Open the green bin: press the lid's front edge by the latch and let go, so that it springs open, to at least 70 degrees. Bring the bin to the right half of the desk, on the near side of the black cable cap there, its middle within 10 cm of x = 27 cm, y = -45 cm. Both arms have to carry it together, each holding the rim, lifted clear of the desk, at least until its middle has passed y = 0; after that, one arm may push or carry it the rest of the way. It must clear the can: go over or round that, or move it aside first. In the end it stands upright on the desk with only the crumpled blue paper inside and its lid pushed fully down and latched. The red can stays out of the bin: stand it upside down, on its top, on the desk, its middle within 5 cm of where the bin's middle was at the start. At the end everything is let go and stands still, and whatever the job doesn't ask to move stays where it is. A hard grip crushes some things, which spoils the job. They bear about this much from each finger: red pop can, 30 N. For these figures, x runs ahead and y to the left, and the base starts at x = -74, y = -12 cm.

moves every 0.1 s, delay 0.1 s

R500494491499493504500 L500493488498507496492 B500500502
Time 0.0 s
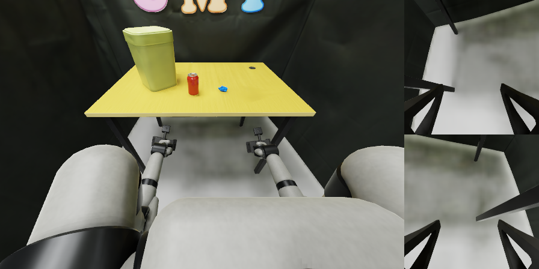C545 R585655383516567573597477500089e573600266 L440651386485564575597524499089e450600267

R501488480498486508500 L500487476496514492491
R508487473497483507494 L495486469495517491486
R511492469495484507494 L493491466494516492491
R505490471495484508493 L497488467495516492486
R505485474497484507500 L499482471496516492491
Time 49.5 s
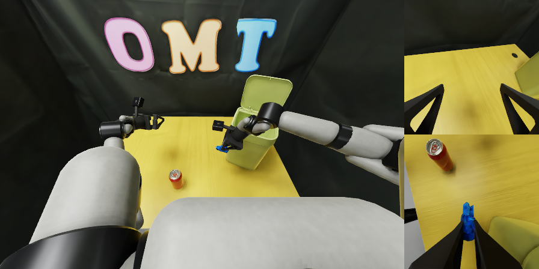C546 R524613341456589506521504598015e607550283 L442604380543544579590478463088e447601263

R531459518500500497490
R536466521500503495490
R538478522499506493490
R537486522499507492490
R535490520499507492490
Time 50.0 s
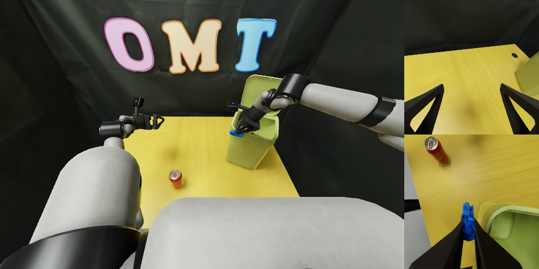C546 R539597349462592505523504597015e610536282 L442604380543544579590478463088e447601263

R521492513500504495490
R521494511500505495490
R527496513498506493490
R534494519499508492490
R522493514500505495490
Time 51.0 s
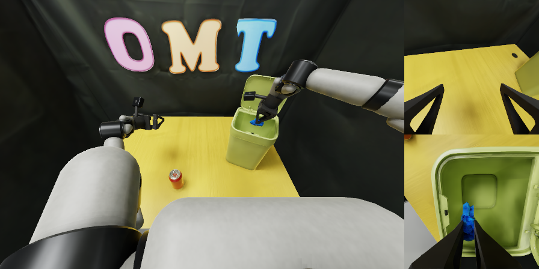C546 R563594362482598507541501591015e607529284 L442604380543544579590478463088e447601263

R507496506
R504496503
R504497503500501499490
R506497504500502498490
R507497505
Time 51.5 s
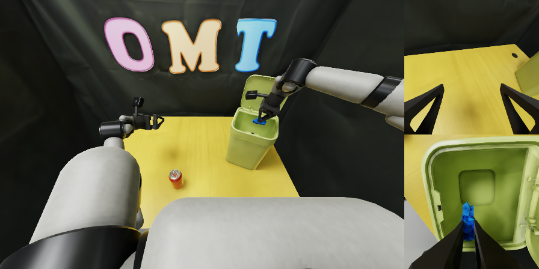C546 R567594364485599506544501590015e606528285 L442604380543544579590478463088e447601263

R506496504500501498490
R503497503
R499496502
R499497500
R501497500
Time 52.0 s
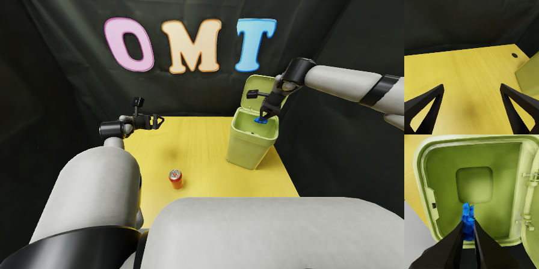C546 R568594366487599506545500590015e605528286 L442604380543544579590478463088e447601263

R501498500
R501498500
R501498500
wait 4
R502514500497502499490
R503529500493504498490
R503538500491505498490
R498527498494502500490
R498525500495502500490
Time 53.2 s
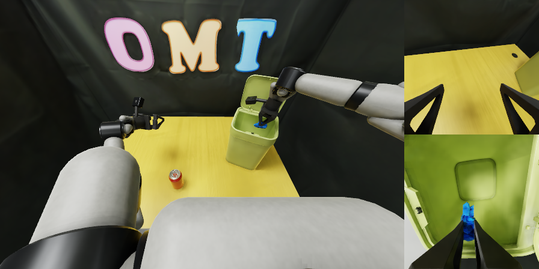C546 R571603366490599499550506587015e602532290 L442604380543544579590478463088e447601263

R502530502494503498490
R502537501492504498490
R497528497494502499490
R497526500496501500490
R500529503496501499490
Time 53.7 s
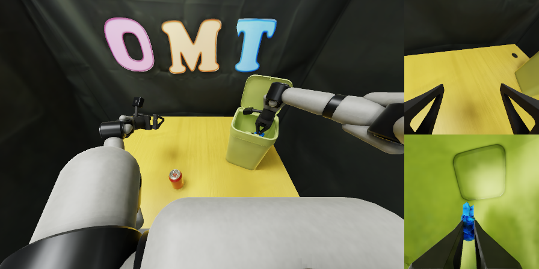C546 R573617366493599490555513583015e597539295 L442604380543544579590478463088e447601263

R501537502495502499490
R497527500497501500490
R494526501
R498529506500499501490
R500535508
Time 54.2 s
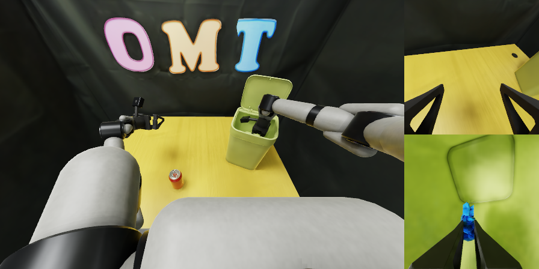C546 R574631366494599484557516580015e591546298 L442604380543544579590478463088e447601263

R499528501
R496527502
R497530507
R498536507
R496528500
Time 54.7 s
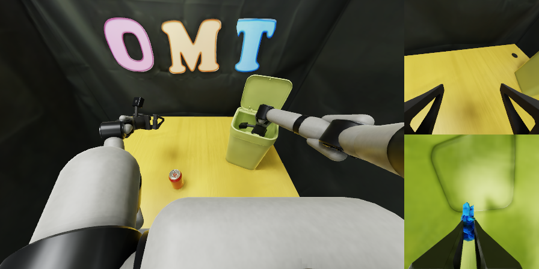C546 R575646369494599484557516580015e585555301 L442604380543544579590478463088e447601263

R495527501
R497530507
R497525505
R493521498
R494516501
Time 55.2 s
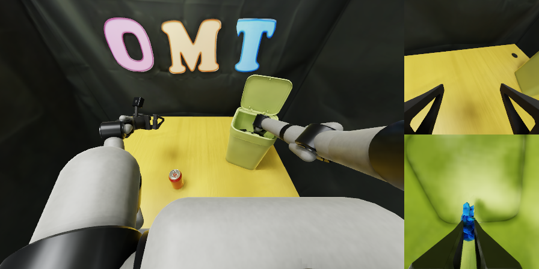C546 R576659370494598484558517580015e575561304 L442604380543544579590478463088e447601263

R496509503501500500540
R495503501500500501540
R495501501500500501532
R497501501501500501512
R498502499
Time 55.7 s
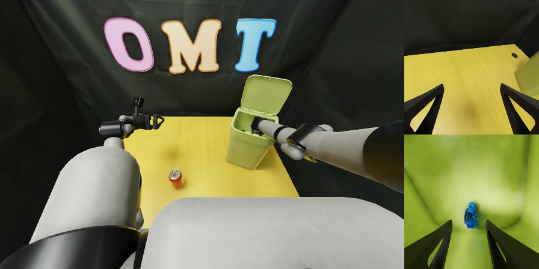C546 R575662371494599484558516580053e571563305 L442604380543544579590478463088e447601263

hold
hold
hold
R498477498
R498453495
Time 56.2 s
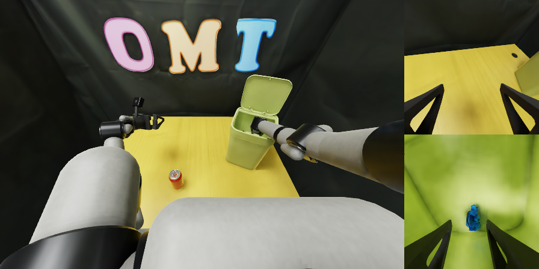C546 R573662369493598484557518580053e573561305 L442604380543544579590478463088e447601263

R506435499501501498487
R515430504502502497487
R509436497501501498493
R502441492500500500500
R500441494504499501500
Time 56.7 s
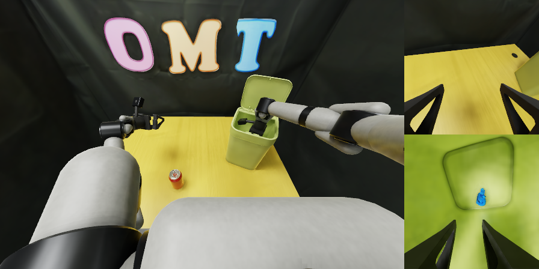C546 R571634368493599485555516582040e588545300 L442604380543544579590478463088e447601263

R501440497507498502500
R502439499510496502500
R502441498511496502500
R501448498510496502500
R502454500510497502500e517481480
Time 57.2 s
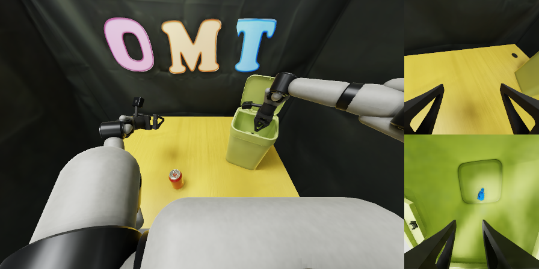C546 R568606365489599498547508588040e600530291 L442604380543544579590478463088e447601263

R502467501507498501500e512489486
R502480499504499501500
R503494497
R503498497
R501499498
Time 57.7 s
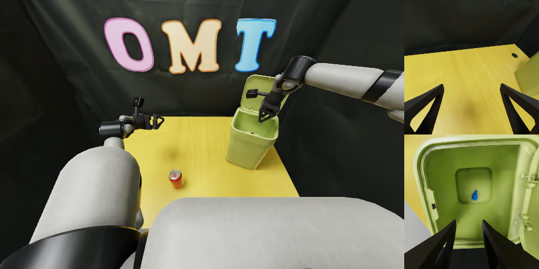C546 R568593366487599507544499590040e605525286 L442604380543544579590478463088e447601263

R500499498
R500499498
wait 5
R513492499501501506488
R526485499503502511488
R536484499503503511494
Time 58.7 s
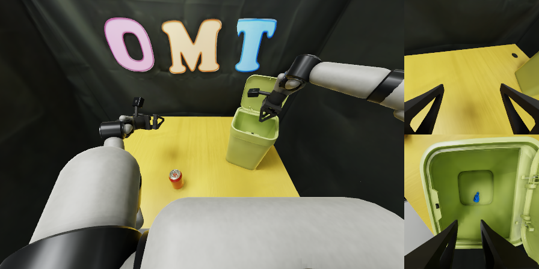C546 R569591366480598508544502590031e606524283 L442604380543544579590478463088e447601263

R537487497502503512489
R532487496502502514488
R533487497503503512494
R534486499503503512492
R532485500503502514492
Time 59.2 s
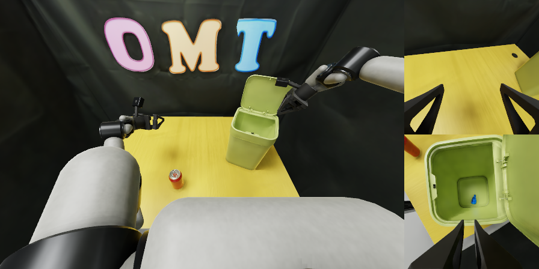C546 R585583366459590515547507588013e614521272 L442604380543544579590478463088e447601263

R530487500503502512500
R528487508504501510495
R523485517506498511495
R520487518507498510500
R509492522507497510500
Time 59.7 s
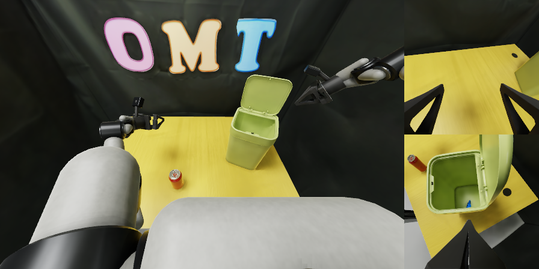C546 R601574370443579523547508588000e616522270 L442604380543544579590478463088e447601263

R506492528508496509500
R508490532509495509500
R503495520505496506500
R490499521504497505500
R480496528505496505500
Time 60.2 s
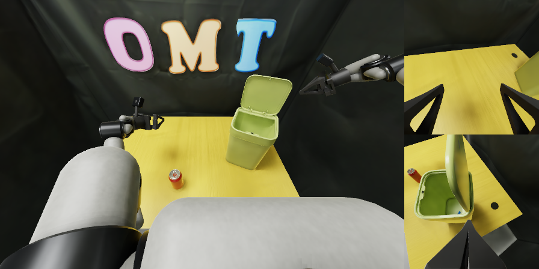C546 R606568382432567530542502591000e612530280 L442604380543544579590478463088e447601263

R481495525505497504500
R472495515503497502500
R466497510
R464497509
R473500492499501499500
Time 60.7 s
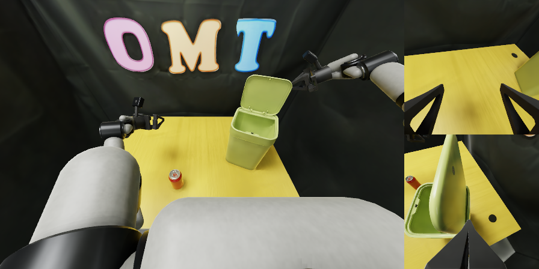C546 R594567391428562530539500592000e609533285 L442604380543544579590478463088e447601263

R479499477
R488499468
R499502479499502498500
R498509479497502497500
R490511474498503497500
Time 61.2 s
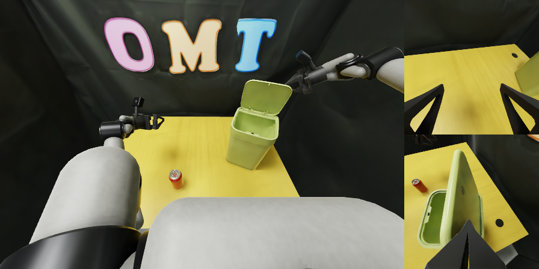C546 R584565381429563531539499592000e615527275 L442604380543544579590478463088e447601263

R483513466498502497500
R494509477498502498500
R496512481498502497500
R490518479498503496500
R483523472497502496500
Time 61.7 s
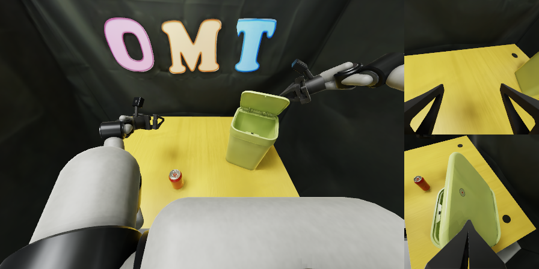C546 R577571369432567532542499591000e617521265 L442604380543544579590478463088e447601263

R490515481498502498500
R493517486499502497500
R490524485499503496500
R484531480497502496500
R489523486497501498500
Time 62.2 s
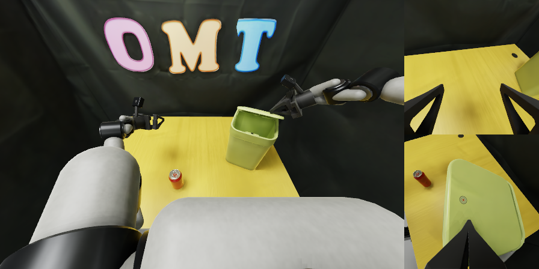C546 R570581360437571532545499589000e618518260 L442604380543544579590478463088e447601263

R491521491498501498500
R490523493
R487526491499501498500
R489522493
R489516495
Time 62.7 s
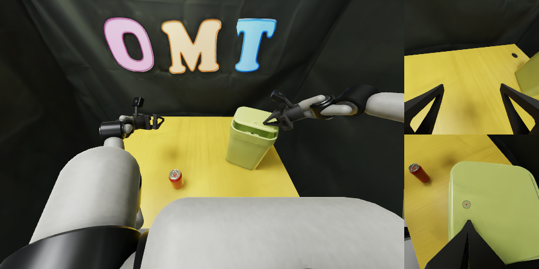C546 R566591355441574533548499588000e618520260 L442604380543544579590478463088e447601263

R491512496
R493512497
R494511498
R495512498
R495512498
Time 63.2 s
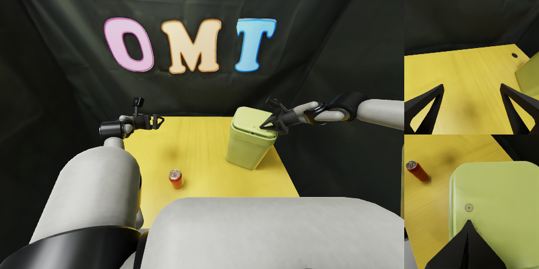C546 R564596354441574532548499588000e618522261 L442604380543544579590478463088e447601263

R495512498
R495511498
R497509499
R497507499
R497505499
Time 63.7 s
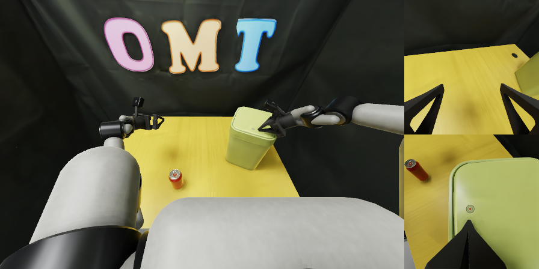C546 R563599354441574532547499588000e618524262 L442604380543544579590478463088e447601263

R498505498
R497505498
R498505498
R498505498
R499505498
R499504498
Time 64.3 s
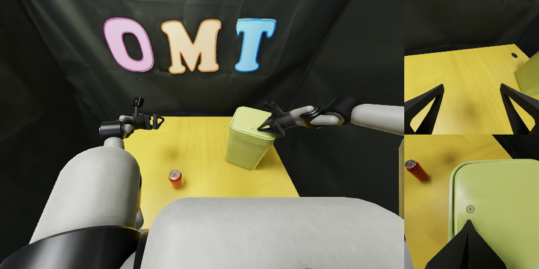C546 R562599354440573533547499588000e618524262 L442604380543544579590478463088e447601263

R500504498
R500504498
R500504497
R500504497
R500504497
R501504497
R500504497
R495487497498500499514
R489470496498499499508
R476474496500498499527
R467483499502497499521
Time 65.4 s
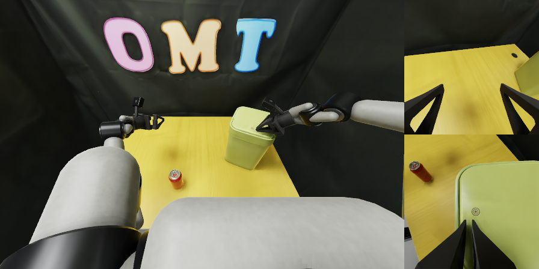C546 R559595353441575530546501589012e618523263 L442604380543544579590478463088e447601263

R464494499501497499513
R474494498
R475492500502498500525
R472493501502498499525
R462494498502497500514
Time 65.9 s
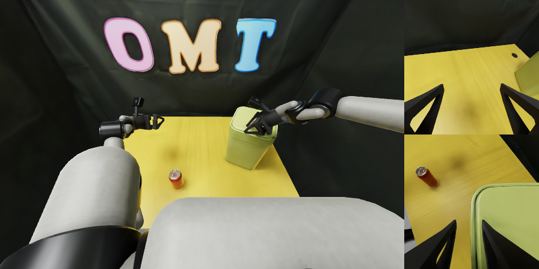C546 R546595351441576528543500590045e617526267 L442604380543544579590478463088e447601263

R473492499502497500500
R476494499502497500519
R472497499502497499519
R465499497501496499511
R464501495501494500515
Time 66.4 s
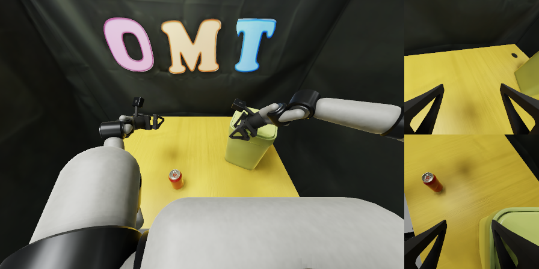C546 R531597348440576525539500592070e614532274 L442604380543544579590478463088e447601263

R466504495502493500514
R470506495502494500507
R472510494501494501507
R474515494501493501506
R475516493501493501500
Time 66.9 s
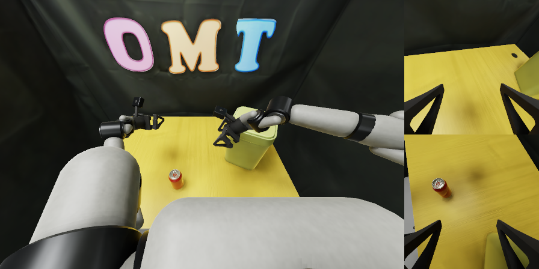C546 R514602344437575519528499596087e609541282 L442604380543544579590478463088e447601263

R475517490500492501500
R475517490501491502500
R476519490500491502500
R485510495500494502500
R485509496501494502500
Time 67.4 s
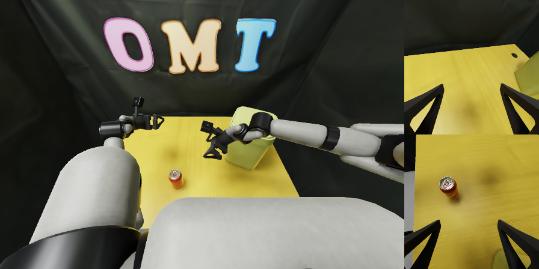C546 R503614338434574509514500599088e603551287 L442604380543544579590478463088e447601263

R482515494501492502500
R477521489500491502500
R485511493500494501500
R485509495500494502500
R481514496501493502500
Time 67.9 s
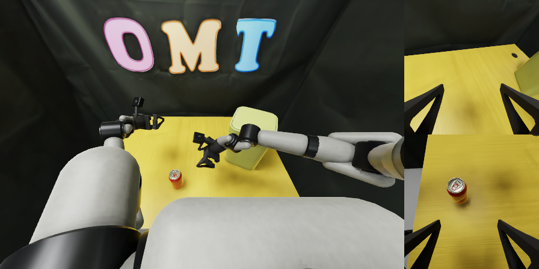C546 R495623333432573501503501600088e598558289 L442604380543544579590478463088e447601263

R479519492500492502500
R484512491499494502500
R489506498501495501500
R490506500501495501500
R490506499501496501500
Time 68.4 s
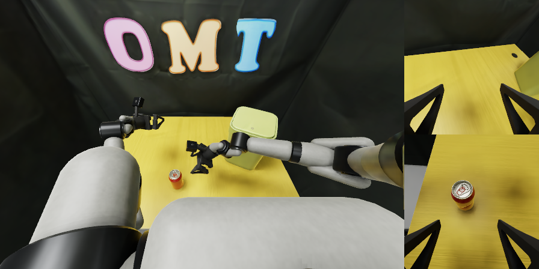C546 R487632329430571494492501600088e592564291 L442604380543544579590478463088e447601263

R492504498500497501500
R494502499
R496501502501498500500
R497499502
R497499501501498501500
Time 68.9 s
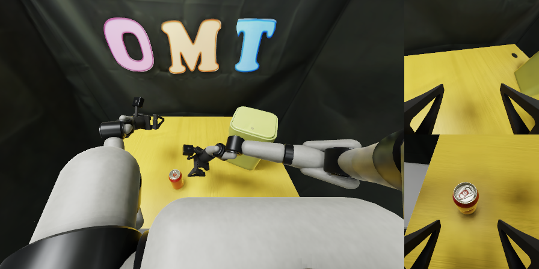C546 R483635327430571491488501599088e589567292 L442604380543544579590478463088e447601263

R497500501
R497503500500498500500
R497501501
R499498503
R500496504
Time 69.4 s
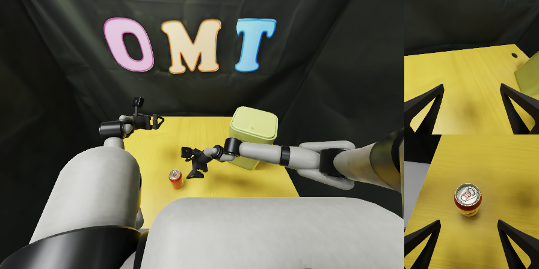C546 R481637326430571489486501599088e588568292 L442604380543544579590478463088e447601263

R501496504
R501496504
R501496504
R501496504
R501497503
R501498502
